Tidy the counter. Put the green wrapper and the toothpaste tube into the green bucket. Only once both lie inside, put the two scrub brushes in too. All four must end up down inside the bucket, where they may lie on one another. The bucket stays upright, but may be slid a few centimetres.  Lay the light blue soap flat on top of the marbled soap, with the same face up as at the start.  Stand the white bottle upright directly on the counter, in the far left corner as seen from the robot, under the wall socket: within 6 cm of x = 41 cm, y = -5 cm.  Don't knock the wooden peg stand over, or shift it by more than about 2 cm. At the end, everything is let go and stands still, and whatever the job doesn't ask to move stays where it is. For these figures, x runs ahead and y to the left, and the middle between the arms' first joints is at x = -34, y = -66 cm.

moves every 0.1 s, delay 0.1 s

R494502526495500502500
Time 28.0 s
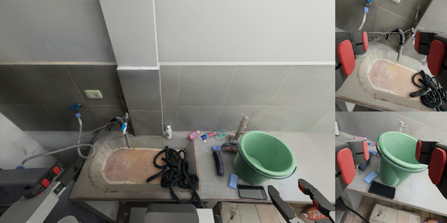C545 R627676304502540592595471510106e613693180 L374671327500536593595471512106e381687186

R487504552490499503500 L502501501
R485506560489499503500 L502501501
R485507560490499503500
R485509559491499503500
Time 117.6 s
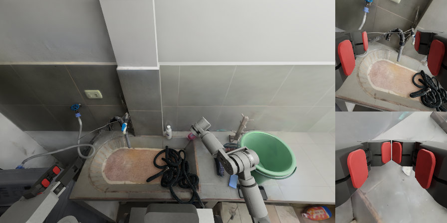C545 R582762436542576549575500434004e569662324 L374671327500536593595471512106e381687186

R500500500500500500507
hold
hold
R500500500500500500506
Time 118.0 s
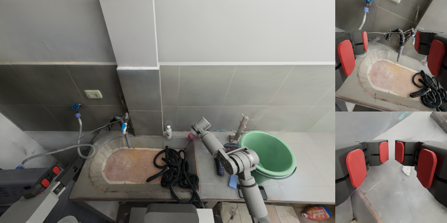C545 R582762436542576549575500434012e569662324 L374671327500536593595471512106e381687186

R500500500500500500507
R500500500500500500506
hold
R500500500500500500505
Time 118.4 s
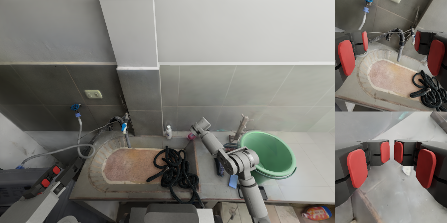C545 R582762436542576549575500434011e569662324 L374671327500536593595471512106e381687186

R500500500500500500507
R500500500500500500507
R500500500500500500506
hold
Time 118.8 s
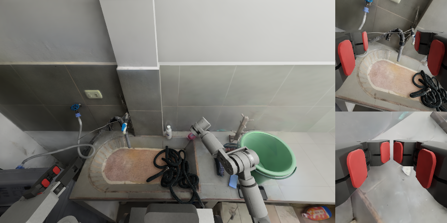C545 R582762436542576549575500434012e569662324 L374671327500536593595471512106e381687186

hold
R500500500500500500507
R500500500500500500506
R500500500500500500506
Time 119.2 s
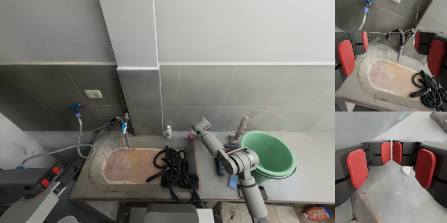C545 R582762436542576549575500434007e569662324 L374671327500536593595471512106e381687186

hold
hold
hold
R500500500500500500507
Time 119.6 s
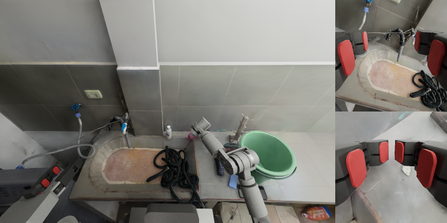C545 R582762436542576549575500434011e569662324 L374671327500536593595471512106e381687186

R500500500500500500507
R500500500500500500506
hold
hold
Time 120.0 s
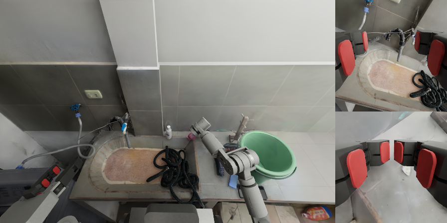C545 R582762436542576549575500434012e569662324 L374671327500536593595471512106e381687186

hold
R500500500500500500507
hold
hold
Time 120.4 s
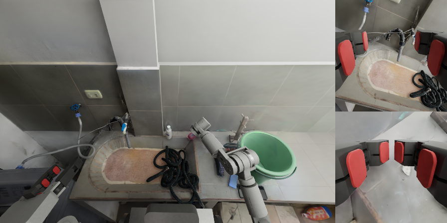C545 R582762436542576549575500434014e569662324 L374671327500536593595471512106e381687186

hold
hold
hold
R500500500500500500507
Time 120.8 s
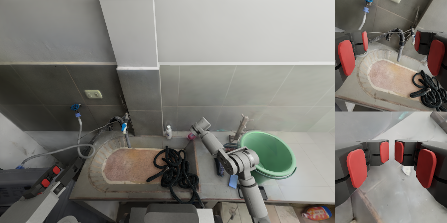C545 R582762436542576549575500434011e569662323 L374671327500536593595471512106e381687186

R500500500500500500507
R500500500500500500507
R500500500500500500507
hold
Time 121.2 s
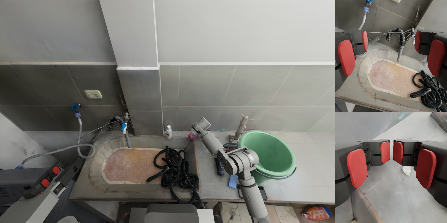C545 R582762436542576549575500434011e569662323 L374671327500536593595471512106e381687186

hold
hold
R500500500500500500506
R500500500500500500507
